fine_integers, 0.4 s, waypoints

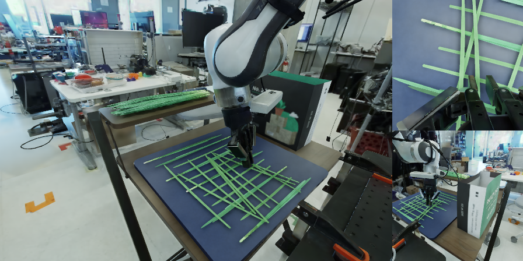R 539 37 40, -36 -12 -93, -32 95 0, 19. Camera 290 437 361, 68 -57 -46, -62 -78 4
53873,3696,4000,4396,-27235,891,1930

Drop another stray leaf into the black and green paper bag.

54081,3819,2973,4378,-27268,874,1910
